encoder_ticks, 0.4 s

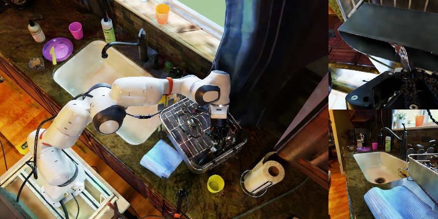R joints -12 44 -23 -70 -23 100 78, 545 -463 182, -45 -47 -76, 89 -32 -33, 3. Camera 45 -585 1409, 34 31 -89, 68 -74 1
1908,2547,1783,1257,1783,3190,2933,3

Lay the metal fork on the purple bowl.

1903,2551,1785,1293,1790,3166,2921,0
